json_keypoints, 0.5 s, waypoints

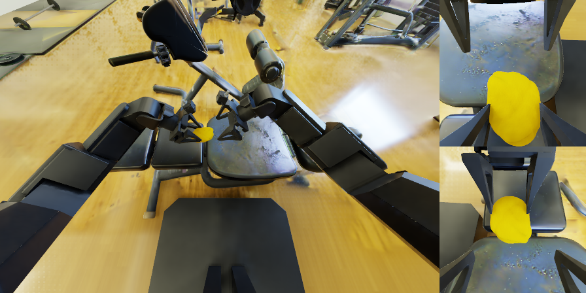R 496 26 131, -5 74 -67, 100 7 0, 93. L 483 105 111, 4 -74 -67, -100 -5 0, 53. Base. Camera 217 27 479, 50 0 -87, 0 -100 0
{"right": {"points": [501.5, -63.0, 211.3, 439.4, 22.1, 130.9, 551.7, 29.9, 131.1]}, "left": {"points": [478.5, 194.3, 191.4, 446.6, 103.5, 111.0, 519.3, 107.3, 110.7]}, "base": [0.0, 0.0, 0.000]}

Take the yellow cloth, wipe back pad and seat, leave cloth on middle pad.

{"right": {"points": [503.5, -45.3, 204.9, 441.7, 39.8, 124.3, 553.6, 47.8, 125.2]}, "left": {"points": [492.0, 184.6, 192.7, 457.3, 95.1, 112.8, 526.0, 95.1, 112.6]}}
